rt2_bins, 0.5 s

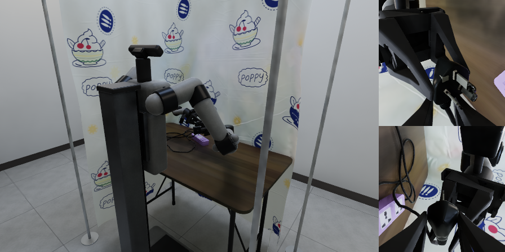R 415 35 155, 22 97 -14, 2 14 99, 33. L 448 38 157, 8 -91 -40, 0 40 -92, 23. Camera -645 -751 628, 73 59 -34, 63 -78 0

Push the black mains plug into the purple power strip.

0 133 130 124 108 134 123 254 134 157 134 129 136 135 255
